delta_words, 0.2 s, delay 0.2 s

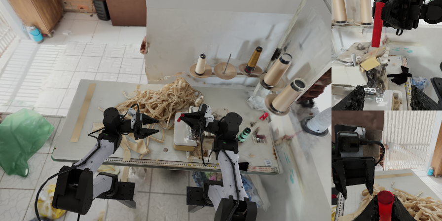R 75 678 380, -94 -1 33, 33 -5 94, 13. L -36 737 368, 100 1 1, 1 -2 -100, 45. Camera 1000, 1 86 52, 100 -1 0

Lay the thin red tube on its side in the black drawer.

R left 48 down 11 near 14 tipnear 3 ccw 9 close 6 L right 17 up 5 away 2 tipaway 1 cw 3 open 1
